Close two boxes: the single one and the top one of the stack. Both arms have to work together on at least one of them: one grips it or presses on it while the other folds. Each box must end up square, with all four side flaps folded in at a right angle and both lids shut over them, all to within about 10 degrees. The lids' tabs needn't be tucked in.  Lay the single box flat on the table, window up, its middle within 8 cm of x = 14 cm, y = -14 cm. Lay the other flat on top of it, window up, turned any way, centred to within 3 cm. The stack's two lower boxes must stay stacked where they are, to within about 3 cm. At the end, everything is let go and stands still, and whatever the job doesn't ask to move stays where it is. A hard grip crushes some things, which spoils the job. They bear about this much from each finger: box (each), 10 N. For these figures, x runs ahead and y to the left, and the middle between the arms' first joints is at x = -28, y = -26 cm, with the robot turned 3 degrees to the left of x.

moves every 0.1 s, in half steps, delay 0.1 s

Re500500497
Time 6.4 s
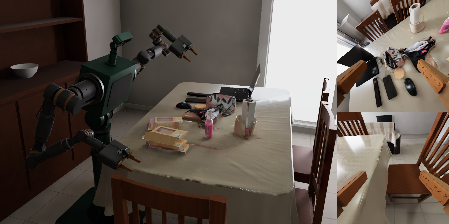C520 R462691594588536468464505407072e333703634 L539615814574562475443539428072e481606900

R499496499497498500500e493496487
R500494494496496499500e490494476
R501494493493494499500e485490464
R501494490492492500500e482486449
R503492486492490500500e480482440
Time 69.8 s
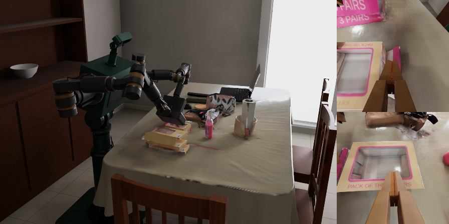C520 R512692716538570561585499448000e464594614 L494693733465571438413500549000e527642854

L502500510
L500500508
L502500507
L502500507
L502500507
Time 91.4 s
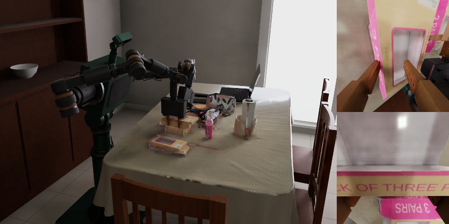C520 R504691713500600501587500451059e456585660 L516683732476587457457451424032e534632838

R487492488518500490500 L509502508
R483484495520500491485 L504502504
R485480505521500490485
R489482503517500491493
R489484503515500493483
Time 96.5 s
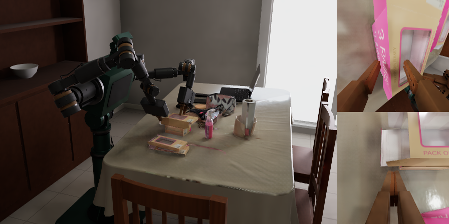C520 R487685720527584547587499451000e450568636 L517684733476587457457450425032e533633840

R497504503
R497502503
R497502503
R497504503 L500502500
R499504501
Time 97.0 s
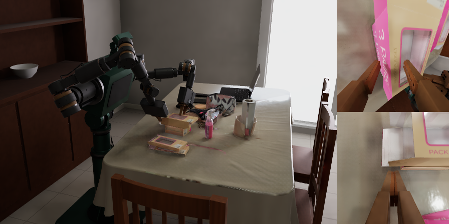C520 R486687721527584547587499451000e450569637 L517684733476587457457450425032e533633840

R497504500
R496504502
R497504503
R497504503
R497504503 L500502500
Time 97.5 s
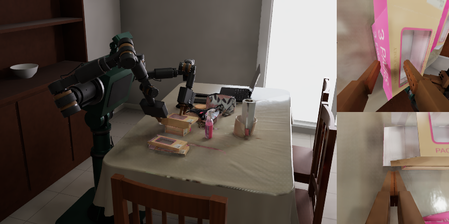C520 R485688721527584547587499451000e451569638 L517684733476587456457450425032e533633840

hold
hold
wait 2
R506500508
R510500515
R510500515
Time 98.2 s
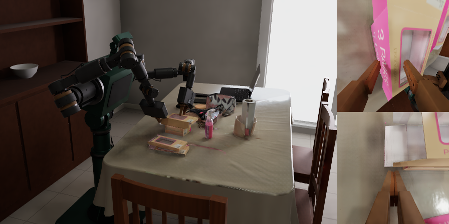C520 R485688722526585546587500451000e451569639 L517684733476586456457450425032e533633840

R507500515
R506500514
R509500508
R511500505
R513500504
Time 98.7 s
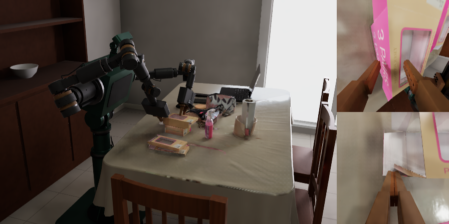C520 R488688725526585546587500451000e452571641 L517684733476586456457450425032e533633840

R511500503
R509500503
R507500504
R506500503
R506500503
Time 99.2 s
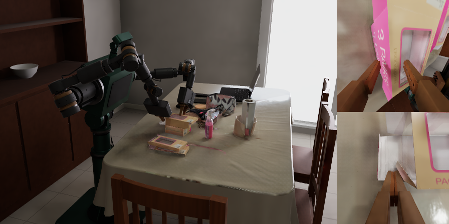C520 R491688726526585546587500451000e453572641 L517684733476586456457450425032e533633840

R506500503
R506500500
R504500501
R504500501
R504500501
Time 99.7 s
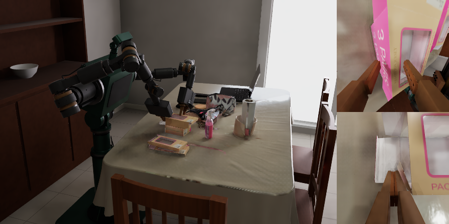C520 R492688727526585546587500451000e454573641 L517684733476586456457450425032e533633840

hold
R503500500
R504500498
R504500498
R503500497
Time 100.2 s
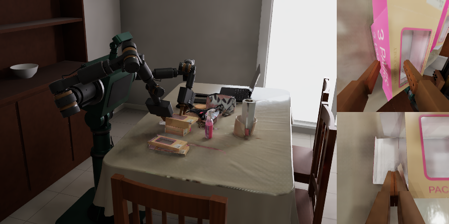C520 R493689727526585546587500451000e454574641 L517684733476586456457450425032e533633840

R503500497
R503500497
R501498496
hold
hold
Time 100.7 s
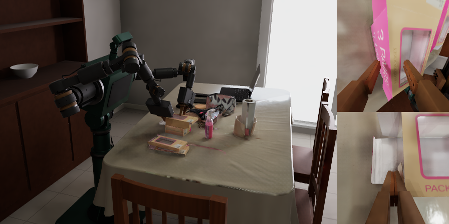C520 R493689726526585546587500451000e454574640 L517684733476586456457450425032e533633840

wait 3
R493500490
R487498482
R484496479
R483496478
R484496476
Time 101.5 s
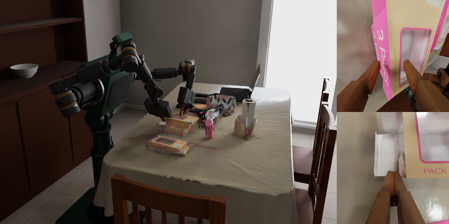C520 R491688723526584547587500451000e453572637 L517684733476586456457450425032e533633840

R491498486
R507498487503500500500
R517498483504500498500
R519498480506502497500
R518498481
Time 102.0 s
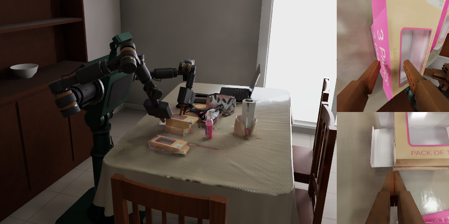C520 R491687718527583548587500451000e453572631 L517684733476586456457450425032e533633840

R518498478504500498500
R517498483
R517500486504502498500
R524500487
R525502485504502498500
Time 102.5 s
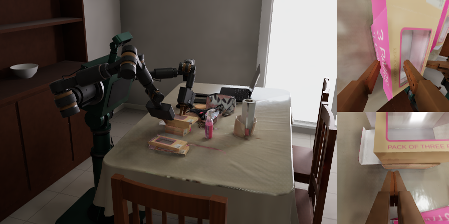C520 R496687713529581551587500451000e455575623 L517684733476586456457450425032e533633840

R525502485506502497500
R522500485
R522500485503502497500
R524500487506502497500
R522502485
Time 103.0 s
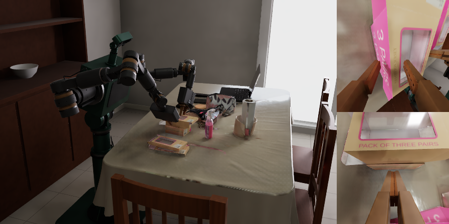C520 R502687709531578554586500450000e457580616 L517684733476586456457450425032e533633840

R524502484504502498500
R524500487506502497500
R524502487
R525502485503502497500
R524500484504502496500
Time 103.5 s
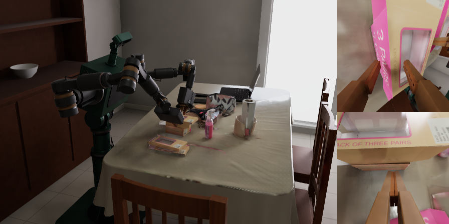C520 R509688705533576556586500449000e459586608 L517684733476586456457450425032e533633840

R522500485504500498500
R524502487504502498500
R524502487504502498500
R522504488504500498500
R524506490
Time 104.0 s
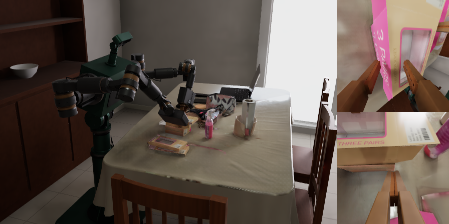C520 R515688701536573559585500448000e459592602 L517684733476586456457450425032e533633840

R525506491504500498500
R525506491
R522506491503502497500
R520506502
R519510512
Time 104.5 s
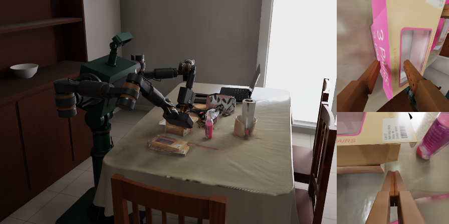C520 R522689699537570560585500448000e461599598 L517684733476586456457450425032e533633840

R512506511
R507502515
R510500524
R509498520
R499500518
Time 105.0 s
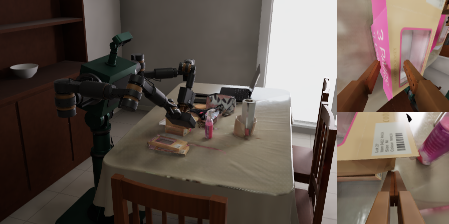C520 R525690703538570560585499448000e463601602 L517684733476586456457450425032e533633840

R493500524
R492500528
R493500524
R493500513
R490500504
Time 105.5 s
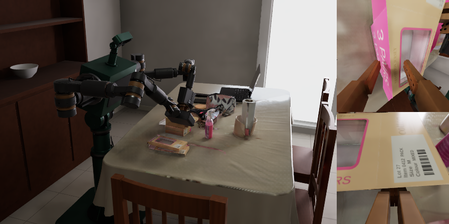C520 R524690709538570560585500448000e464600607 L517684733476586456457450425032e533633840

R493500502
R496500499
R498500487 L500494500
R501500476 L500490500
R504498473 L501488499
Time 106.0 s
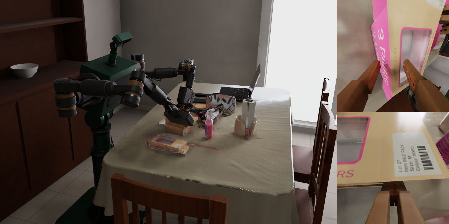C520 R523690708538570560585499447000e464599606 L517684733476586456457450425032e533633840

R504498473 L500488497
R501500484 L499492499
R493494493 L503492503494512494500
R484488493 L507488507488524486500
R483488489 L507486510487526485500
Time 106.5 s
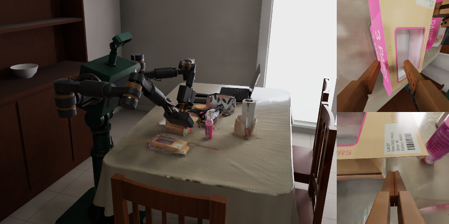C520 R522689703538570560585500448000e462599601 L517682733476586455450450430032e533632841

R483488489 L509488511487526485500
R483488492 L509488511486526483500
R483488492 L507486510486526486500
R487486502 L504492507486526486492
R490482513 L502498504487526485492
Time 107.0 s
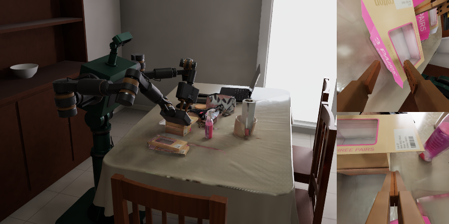C520 R518686701538570560585499447000e459594599 L519678736476583450426451453030e531635846

R492482517 L502500504487524485488
R492482517 L502500504486524486490
R490482519 L500500506487526485488
R490482519 L500500503487526485492
R492482517 L500500503486526486488
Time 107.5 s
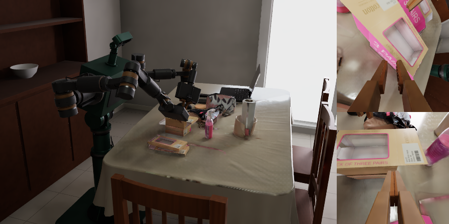C520 R516681705538570560585499447000e458589603 L520678737475581446412458477012e530638850

R492482517 L500500506486524486491
R496490510 L500500503493514493500
R499498513 L500498500496512493500
R500498520 L500498500491518489500
R502498518 L499500501490516490500
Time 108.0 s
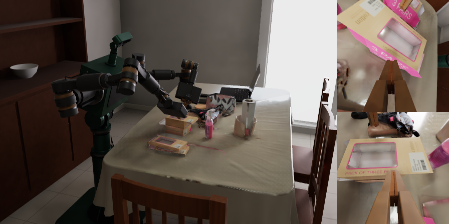C520 R514678710537570561585500448000e458585607 L520678738473577443405468501000e528642852

R500500517 L500500503491514492500
R499500516 L500500503493514493500
R500498514 L500500500493512493500
R502498513 L500500500493512493500
R500500508 L500500500497506497500
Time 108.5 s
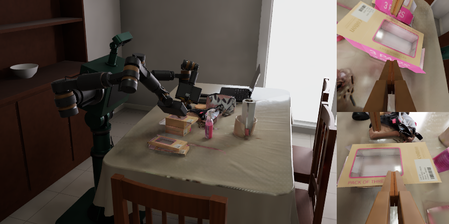C520 R514678714537570561585500448000e459585611 L519678738471575441404477517000e527644853

R499500507 L500500500497504497500
R500498508 L500498500496508493500
R502500510 L499500501497510494500
R500500508 L499500501496508496500
R500500508 L500498500496506496500
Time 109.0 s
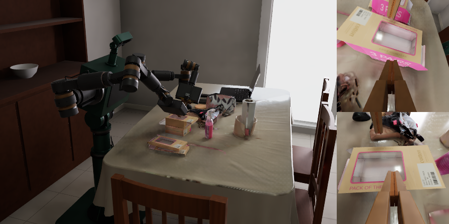C520 R514678716537570561585500448000e459585613 L519678738470575440405481524000e527645854

R500500508 L500498500497506497500
R499500507 L500500500497506497500
hold
R499502501501498501500 L500500500497504497500
R499502499 L500498500496508496500
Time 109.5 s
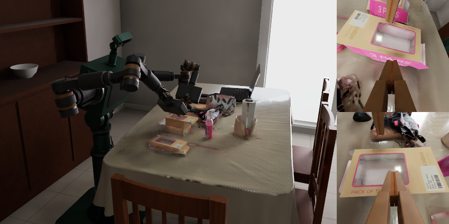C520 R514678717537570561585500448000e459584615 L519677738469574440406485530000e527646854

R499504499500498500500 L500498500496508496500
R499504499 L500498500496508496500
R497504500500496500500 L499498501496508496500
R497504500 L499498499496508496500
R499504499 L499498499496506496500
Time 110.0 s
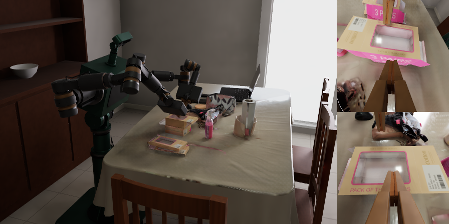C520 R513679717535570562587500450000e460587613 L519677739468572439408491538000e526647854

L500498500494508494500
L499496501494512492500
L497494500494514492500
L500494500493514493500
L500498500496508496500
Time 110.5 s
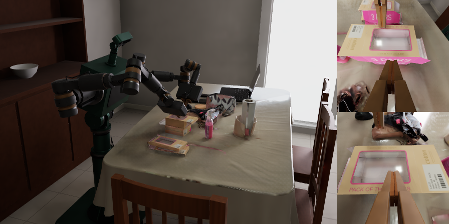C520 R513679717535570562587500450000e460587612 L519676739466571439412499548000e526648854

hold
hold
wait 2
L510504496
R500500500 L520510491
R499502499 L521512490
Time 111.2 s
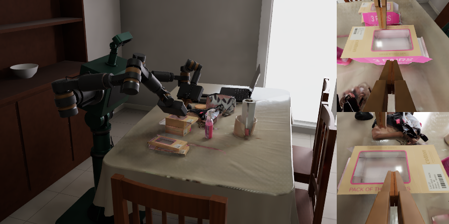C520 R513679717535570562587500450000e460587612 L521676738465571438413501550000e526648853

L521512490
R499502499 L522512488500498500500
R500502497 L517510491
R500502497 L515510493
R499504499 L520510491
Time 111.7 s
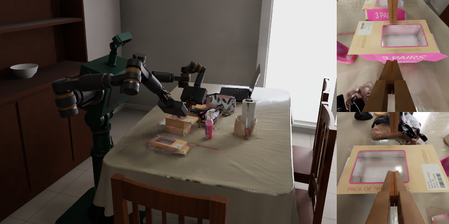C520 R514679717536570562587500450000e460587612 L526679736466571438413501549000e527649850

R499504499500498500500 L521512490
L522512488
R501502499 L524512490
L517510494
R499502499 L514512491
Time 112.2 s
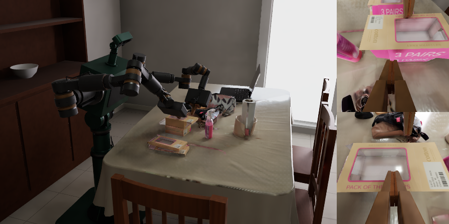C520 R513680716535570562587500451000e461588611 L532682733466571438413501549000e529650846

R499502499 L517514488
R500504497 L518516490
R500504497 L518518490
R499502499 L517518491
R499504499 L517516491
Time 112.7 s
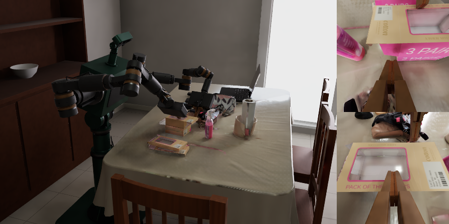C520 R513680716535570562587500451000e461589611 L537686730466571438413501549000e529651843

L510510493
L501510487
R500500500 L498514479
R501500501 L498514482
L493506482
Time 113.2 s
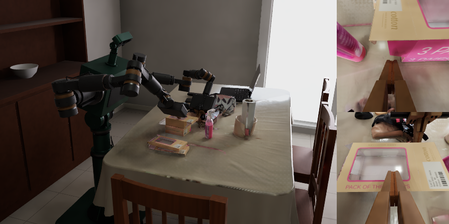C520 R513680716535570562587500451000e461589611 L538690727466571439413501549000e530652839

L485500478
L490500485
L484500493
L476500493
L474500492
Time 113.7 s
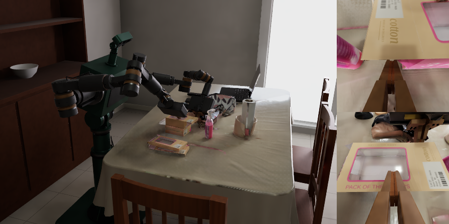C520 R513680716535570562587500451000e461589611 L535691723466571438413501549000e530653837

L479500493
L486500500
L490500504
L494500506
L499500504
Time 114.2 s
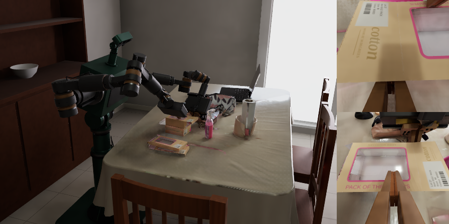C520 R513680716535570562587500451000e461589611 L530691722466571439413501550000e530653838

L510500510
L517498517
L520498519
L522498518
L522498518
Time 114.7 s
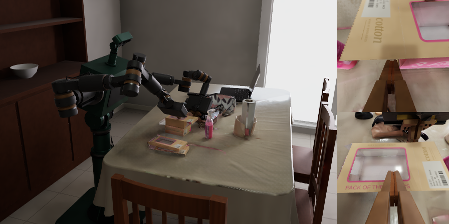C520 R513680716535570562587500451000e461589611 L533691726465571439413501550000e530653840

L516498512
L513490507
L511478505
L513474504
L514474503
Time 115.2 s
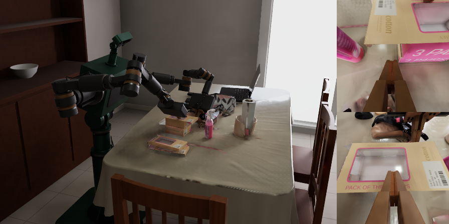C520 R513680716535570562587500451000e461589611 L537688728465571439413500550000e530652841

L511478503
L507478496500496500500
L504476487500494500500
L503476486500494500500
L501476484500494500500
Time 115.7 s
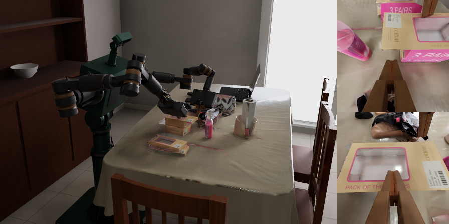C520 R513680716535570562587500451000e461589611 L540682728467571438412499547000e531649840

L501482487
L495492485500496500500
L491500478
L488504475500496500500
L488504475
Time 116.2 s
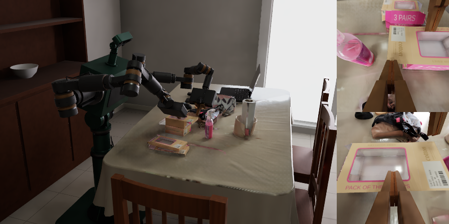C520 R513680716535570562587500451000e461589611 L539679723470571436409500543000e532647838

L491502483500498500500
L496512490
L496522493
L494526492
L496518496
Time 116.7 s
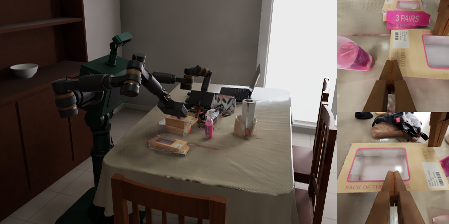C520 R513680716535570562587500451000e461589611 L537682719471571436409500541000e532648836

L493516502
L487520505500504500500
L485524505500506500500
L487522505
L483514509500506500500
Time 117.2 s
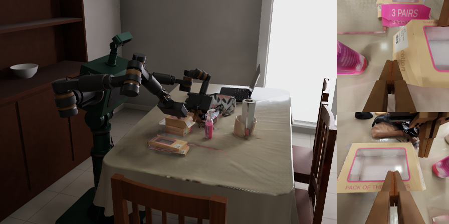C520 R513680716535570562587500451000e461589611 L534687719469571436410500543000e531651836

L479510513500510500500
L478510512500510500500
L487506507
L499500504
L500500506
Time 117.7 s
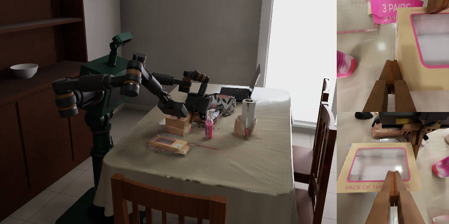C520 R513680716535570562587500451000e461589611 L530690721466571438413500549000e530653837

L507498513
L516494518
L517492519
L519494521
L519494521
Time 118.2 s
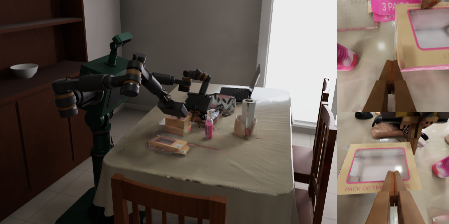C520 R513680716535570562587500451000e461589611 L531689725465571439413500549000e530653839

L517494519
L502496518
L486498520
L482498522
L483498520
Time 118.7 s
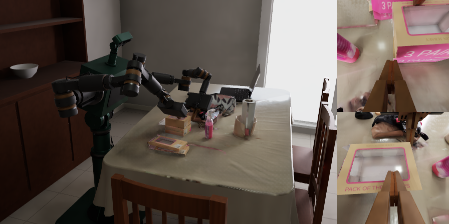C520 R513680716535570562587500451000e461589611 L533688731465571439413500549000e529652844

L483498520
L482500522
L482500522
L486500517
L485500513
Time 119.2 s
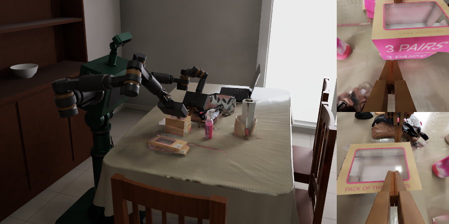C520 R513680716535570562587500451000e461589611 L528688736465571439413500550000e526653850

L478500512
L476500513
L478502515
L478502515
L476500513
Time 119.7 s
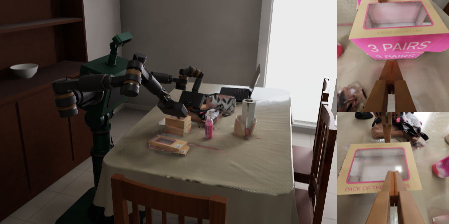C520 R513680716535570562587500451000e461589611 L522688740465571439413500550000e524654855

L476500513
L478502515
L478502515
L476500513
L476500513
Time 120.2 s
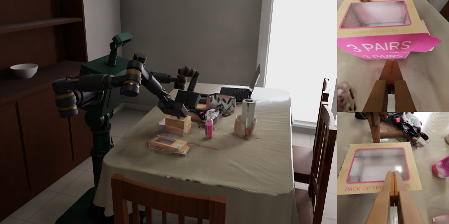C520 R513680716535570562587500451000e461589611 L515688743465571439413500550000e521654860

L478502515
L478502515
L476500513
L476500513
L479502513
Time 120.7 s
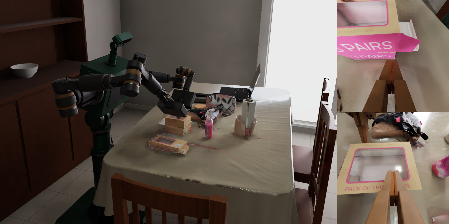C520 R513680716535570562587500451000e461589611 L509688747465571439413500550000e518655864

L476502508
L473502505
L473504502
L473504502
L482502502
